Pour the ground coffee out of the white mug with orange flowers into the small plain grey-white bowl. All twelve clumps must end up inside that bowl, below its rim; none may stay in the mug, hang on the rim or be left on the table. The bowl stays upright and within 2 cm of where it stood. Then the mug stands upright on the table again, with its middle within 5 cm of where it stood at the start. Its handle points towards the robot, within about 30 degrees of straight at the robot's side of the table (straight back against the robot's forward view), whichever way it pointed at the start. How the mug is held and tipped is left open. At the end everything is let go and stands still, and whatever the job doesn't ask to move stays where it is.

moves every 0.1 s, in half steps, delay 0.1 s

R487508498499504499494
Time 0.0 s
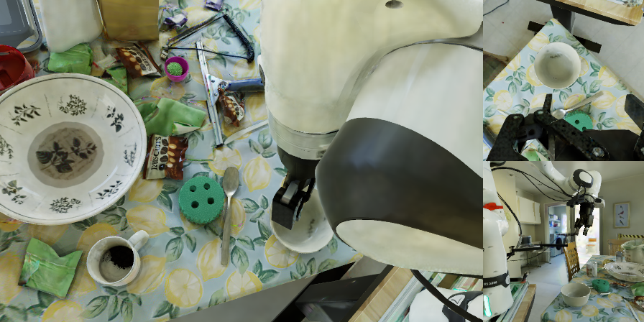C567 R545620287525596488450502413084e628521242

R473514494496508498494
R447528488493516495490
R422536484490524495495
R410538481489526494500
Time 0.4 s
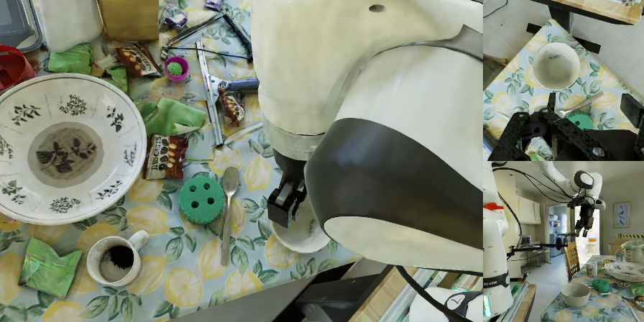C567 R543623287526596486446502416072e625522245

R401540479486528494495
R395542478486530494494
R389542478486532494500
R413528484489524494500
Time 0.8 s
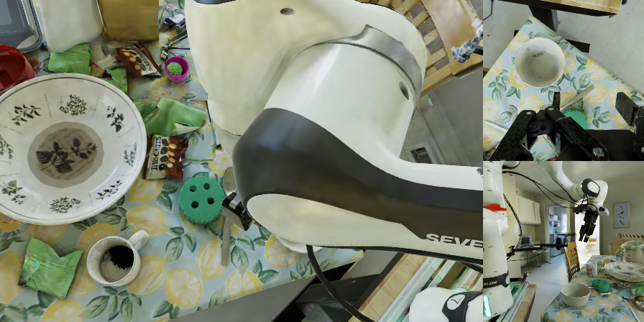C567 R531630284526594478436500423066e615525252

R413528484489524494495
R410530481486526494495
R402532474486530494500
R420524480489524494500
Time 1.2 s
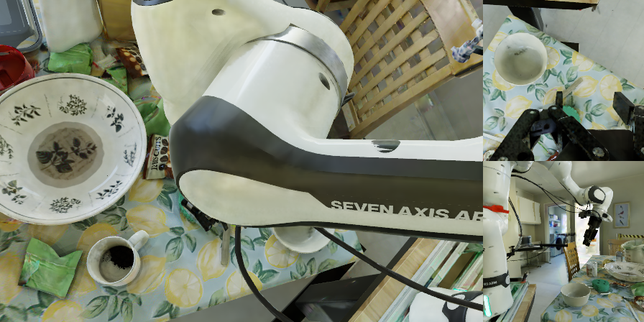C567 R520635282525592471428498431061e605529258

R418526480488524492494
R413528478486526491494
R405530475484530491500
R425522479486522491500
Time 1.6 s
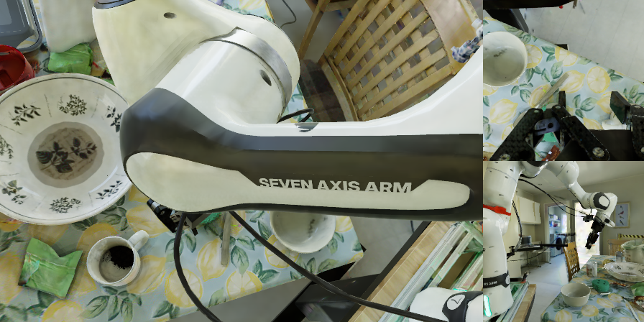C567 R510641280523590464420497440055e597535263

R420526480486524491495
R416528478486526491495
R407530476484530491500
R425522479486522491500
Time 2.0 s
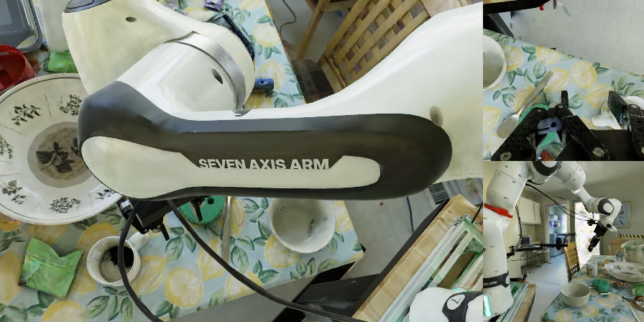C567 R500646278521588457414496449050e589542268

R422524478486522491494
R416526478486524491494
R405530475484528491500
R423522480486522491500
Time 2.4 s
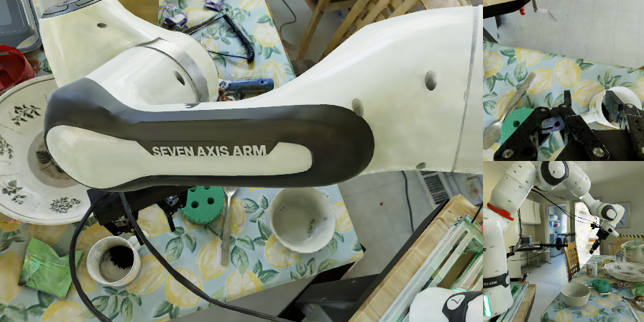C567 R490651275519585451409496459044e582550271

R422526481486524491495
R418528480486524491495
R415526479485526492500
R423522480486522491500
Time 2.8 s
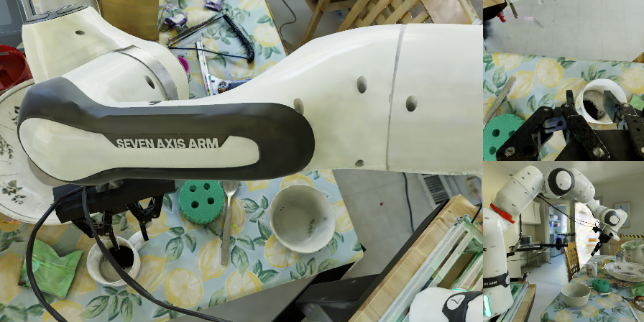C567 R480656273515583446405497469038e575560274

R432520483488520492500
R440514484488518492500
R447510486489516494500
R453506486489514494500
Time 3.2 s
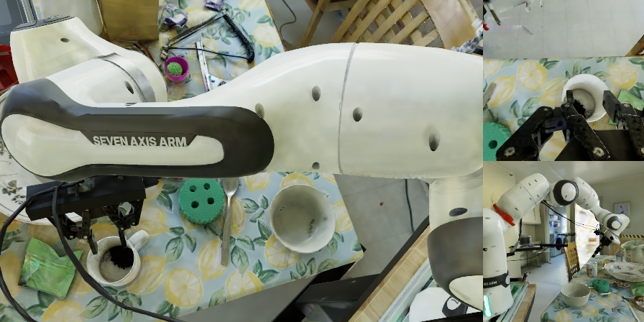C567 R473661272513580442403499477038e571568275

R460504488490512495500
R464502487492510494500
R468500488493508495500
R470500487493508495500
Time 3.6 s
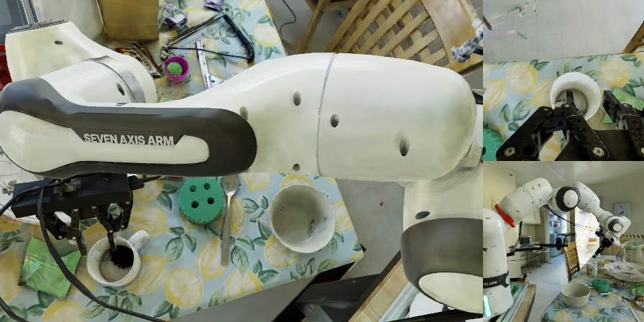C567 R469663271511579440402499481038e569574275

R470500487492508497500
R475498487492508497500
R481496490493506495500
R486492491495504497500
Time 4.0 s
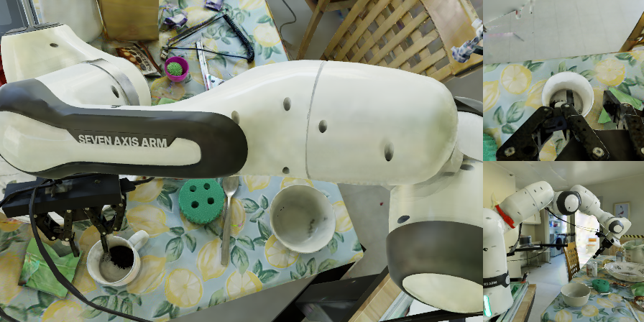C567 R467664271510578439401499483038e567577276

R489490491495504497500
R489488491495504497500
R491490490495504497500
R492492491
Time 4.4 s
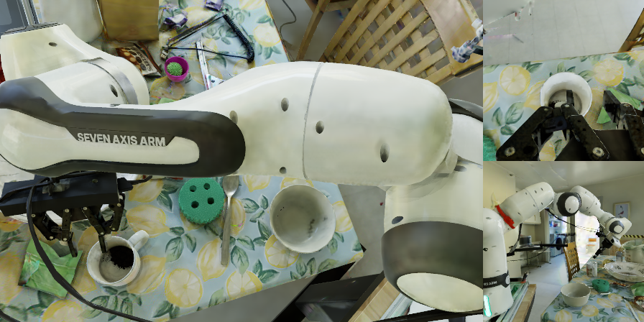C567 R466663270510577438401500484038e567578276

R495498494
R497500497
hold
hold
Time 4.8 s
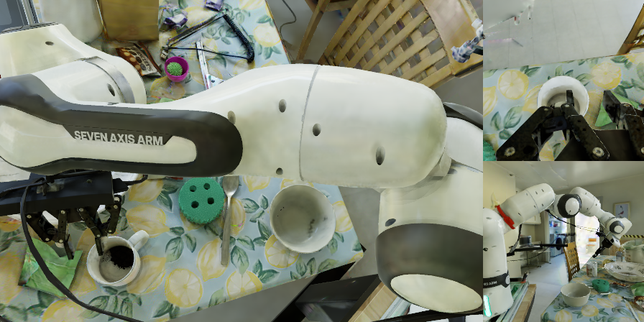C567 R465663270510577436401500485038e566580275

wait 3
R499522490
R495542483
R494554478
R494560478
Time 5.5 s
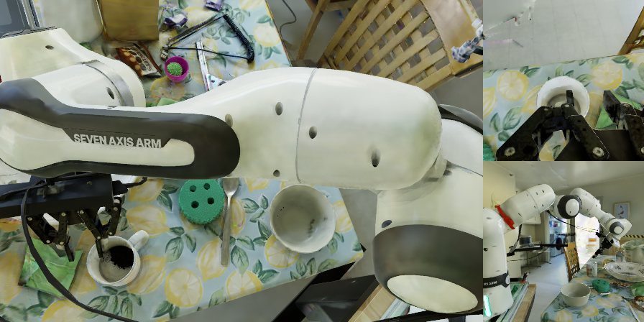C567 R465666268511576436401501485038e566581275

R493556483
R495546488
R496538493
R496530496
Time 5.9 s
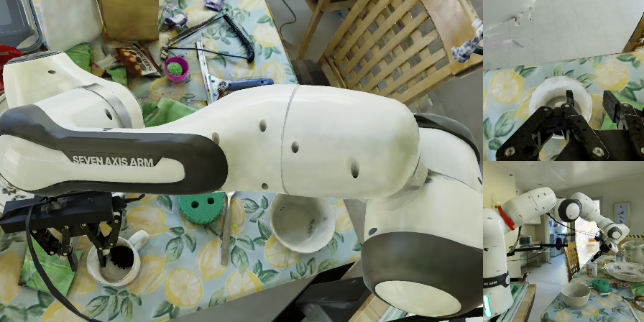C567 R465673265511576436401502485038e564584274

R497522497
R499520496
R499522496
R500524494
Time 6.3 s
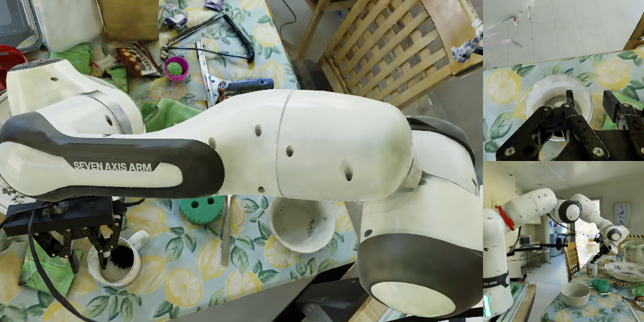C567 R465675265511576436401502486038e564586274

R500526494
R500522494
R500516497
R500512497
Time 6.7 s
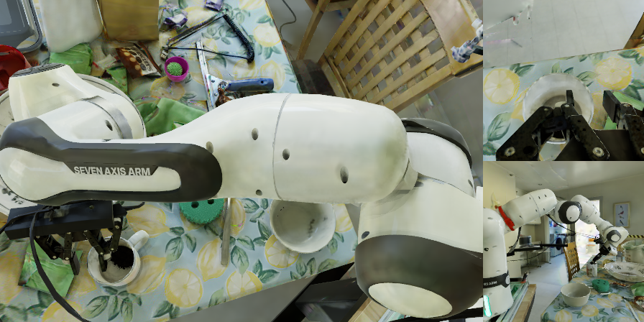C567 R465677264511576436401503486038e564586274

R500510500
R500508500502498506500
R500508500
R501506499
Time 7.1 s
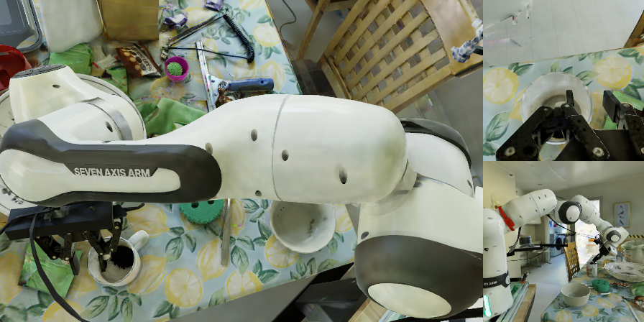C567 R464678264510576436401502486038e564586274

R504502499
R506498500
R506494500
R506492500
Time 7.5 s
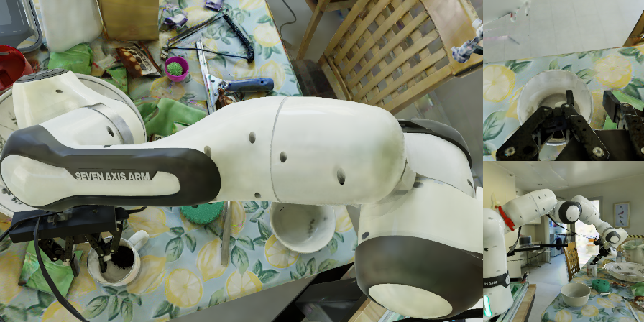C567 R464679264510577437401500485038e564586274

R504492502
R503496503
R503500503
R501504504
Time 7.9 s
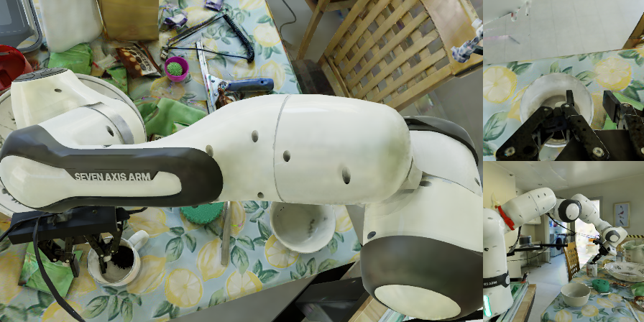C567 R464678264510577437401500485038e564584274

R501504504
R501502504
hold
hold
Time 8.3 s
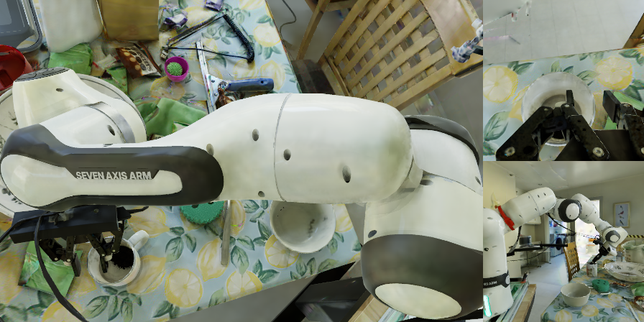C567 R465678264510577437401500485038e564584274

hold
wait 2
R497502500500500500462
R497500500500500500462
R497500500500500500465
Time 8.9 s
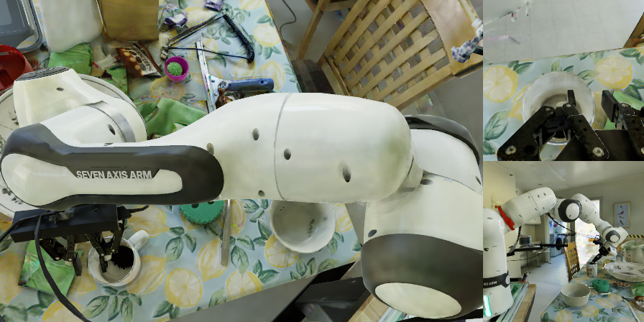C567 R465678264510577437401500485026e564584274

R497500500500500500475
R497500500500500500484
R500502500500500500491
R499502499500500500491
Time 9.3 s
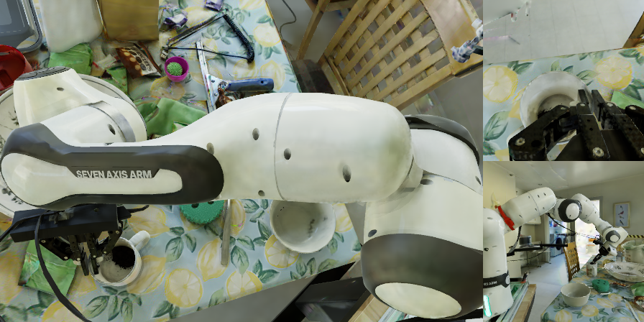C567 R465678264510577437401500485009e564584274

R499502499500500500491
R499486499
R499470499
R501434499501498501491
R504398499500496503491
R517374498502490511491
R534364494502484517491
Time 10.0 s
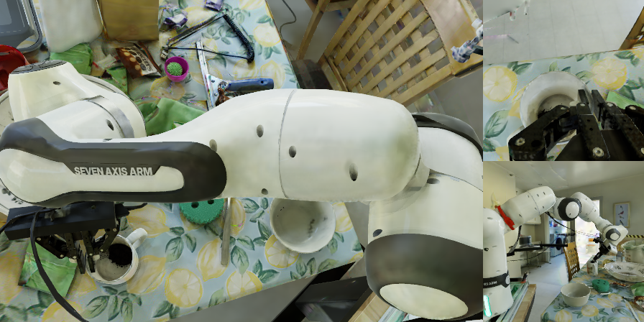C567 R463671265508578438401497484009e566579274

R560378489501476526491
R579394489501472531491
R596414490501470537491
R610428488502468538491
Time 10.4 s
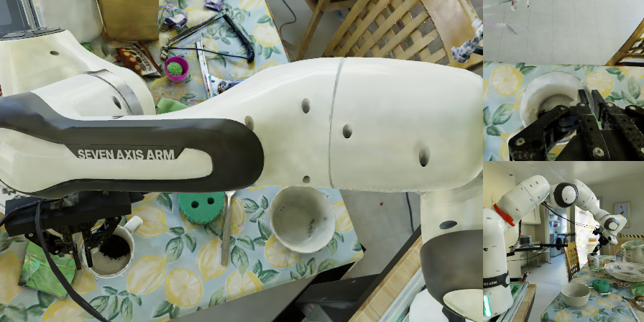C567 R468656266504580440406482471009e573564273

R621438489503468540491
R628446488505468539491
R604456485504478529491
R604464485504478529491
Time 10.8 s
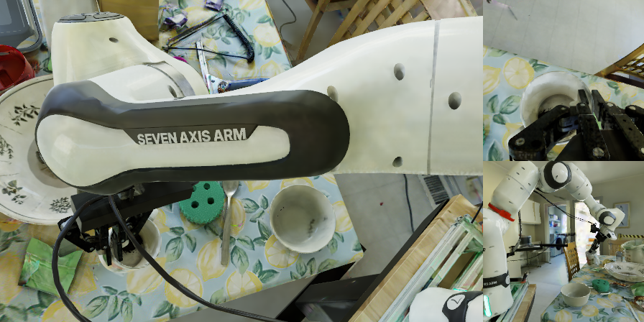C567 R481650267498580440416466457009e584548272

R603468486505476533491
R587474487505480527491
R596474490507478529491
R600476492507476532491
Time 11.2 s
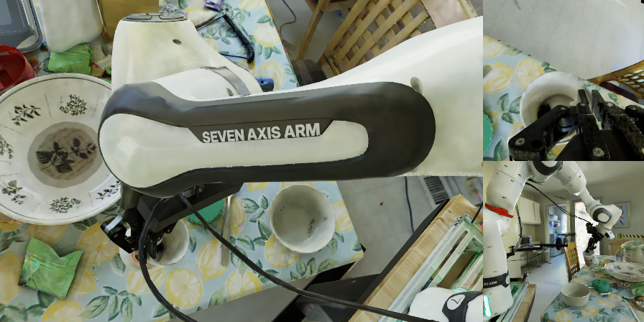C567 R492648267493580441427456448009e594538268

R587476492507480529491
R594480494505480530491
R599482497507478532491
R590484495507478529491
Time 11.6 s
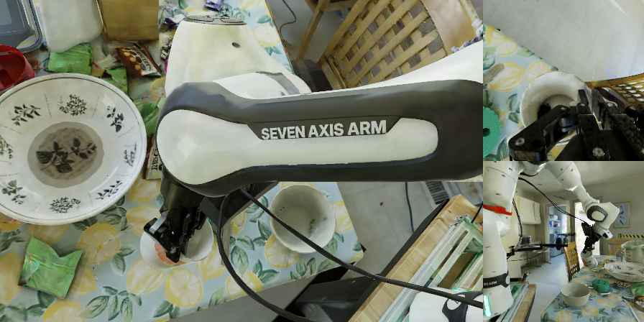C567 R504648268488579440440446441009e603532264

R594486497508478530491
R595488499509476535491
R584488498508478530491
R589490501509478532491
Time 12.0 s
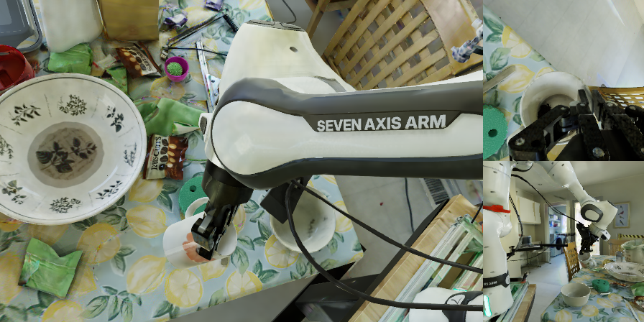C567 R516648269483578439455439435009e611527260

R595492504511476533491
R581492503510480529491
R586494507509478532491
R589496507509474535491
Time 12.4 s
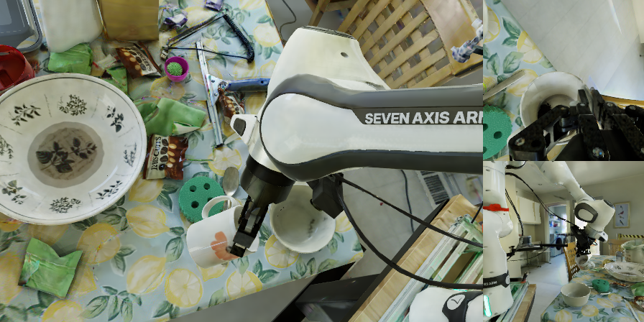C567 R528649271478576439471435430009e617525255

R573496504508478530491
R578498506508476533491
R583500506508474536491
R587502508507470542491
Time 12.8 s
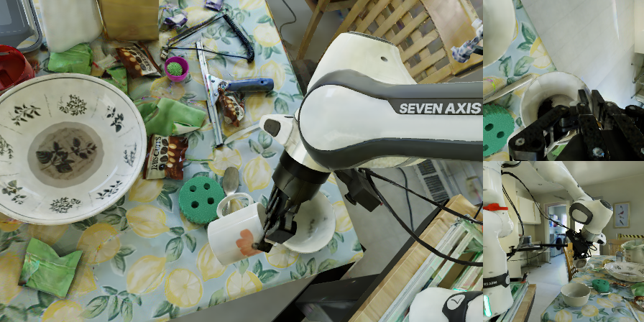C567 R539652273473574438490434426009e621523253

R585504508506470540491
R564498502505476533491
R550496499505476530491
R537494497504478529491
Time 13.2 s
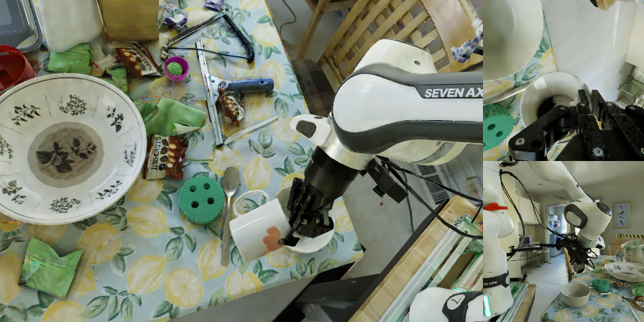C567 R550655276469571437510436424009e624523253

R533492495504478526491
R529490496501482523491
R524492497502484520491
R520492498500484518491
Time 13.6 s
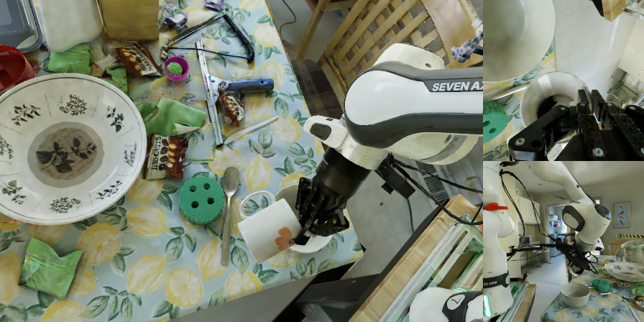C567 R554657276467569435523439424009e624523253

R517494498500484518491
R517496498500486518491
R517498498500486518491
R513496497499488514491
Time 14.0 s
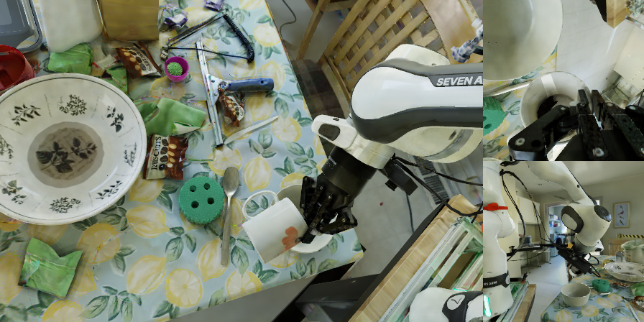C567 R557658277466567435531443424009e625523254

R506492495497492511491
R502490493497494508491
R499488493497494505491
R499486493497496505491
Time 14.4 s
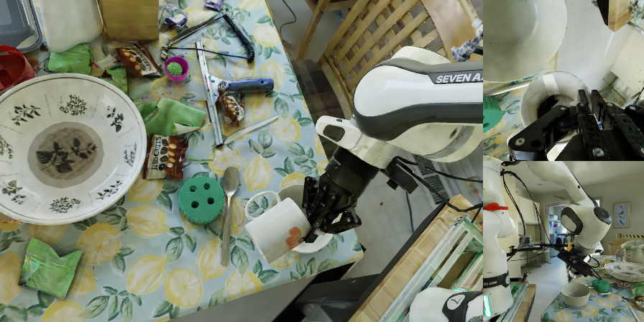C567 R558659277465567434534444425009e625523255

R498486494497496505491
R497488497
R497490500
R496492501
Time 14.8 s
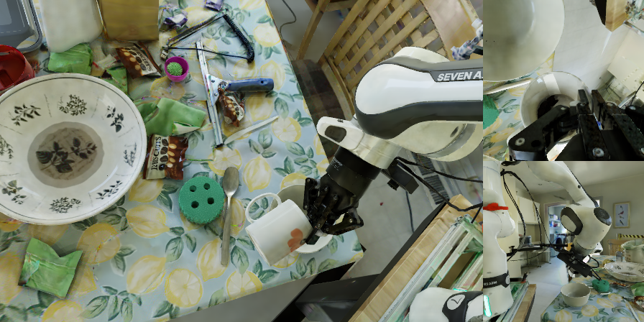C567 R558658276465565432537443426009e625523255

R494494500
R494496500
R497496500
hold
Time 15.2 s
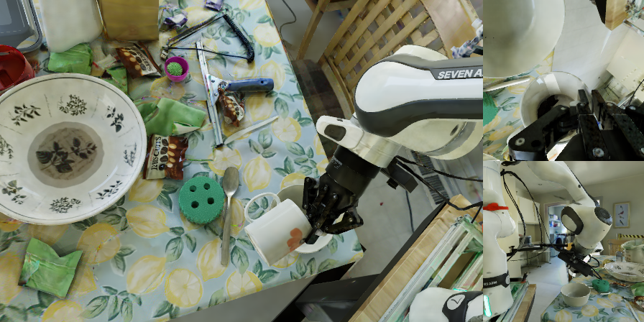C567 R557657276465565432538443427009e625523255

hold
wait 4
R507510496492494509491
R513520497483488520491
R520524501475482533491
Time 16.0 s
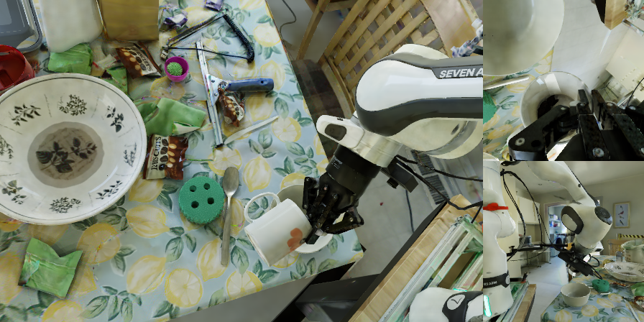C567 R558656275464562430541443428009e624524257

R523528511469480538491
R524528521465480539491
R523526525464478540491
R525526526465476536491
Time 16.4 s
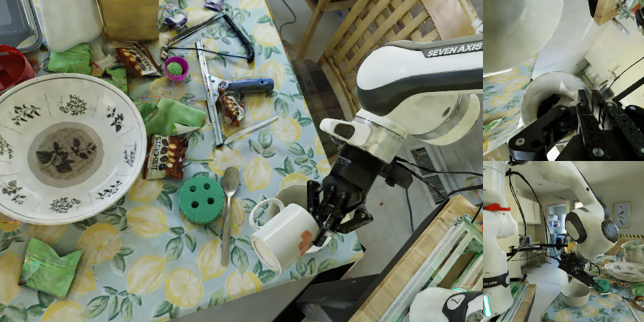C567 R561656276460544420557443440009e622528269

R528526523465474533491
R530524522467474529491
R531522520467474529491
R531516520466474528491
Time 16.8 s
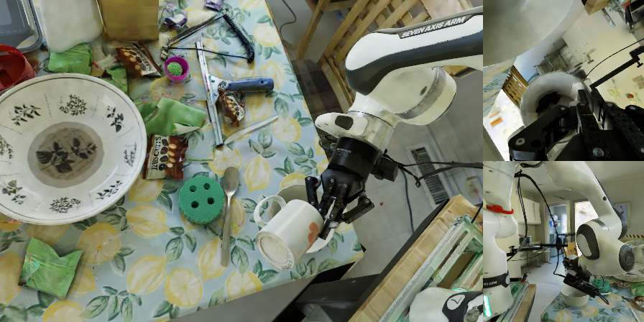C567 R564656278462524411571446455009e618536284

R533510519466474528491
R533498519466474528491
R533488519466474525491
R525496513476478518491
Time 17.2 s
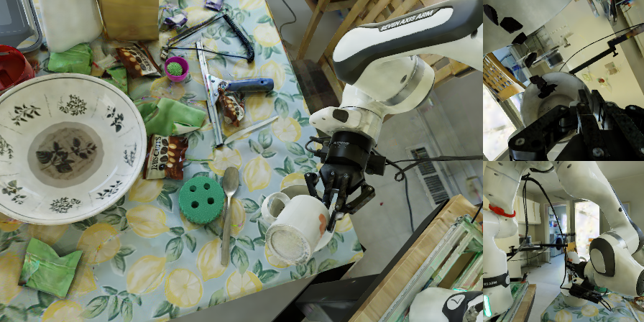C567 R567652281468505405582451470009e617544294

R519508507485484510491
R516516500491488505491
R516518494494488502491
R517518493496490501491
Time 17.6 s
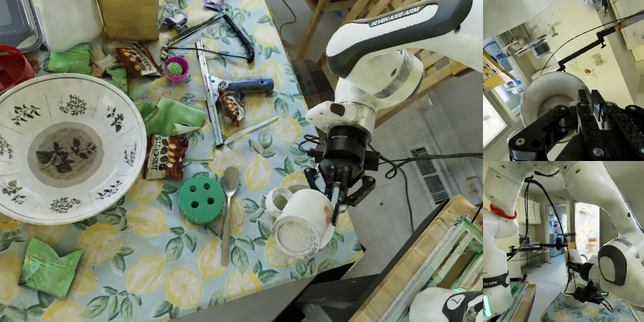C567 R567651283470499404584453474009e616548298

R517518493496490501491
R513518494496492501491
R509514495
R504508499
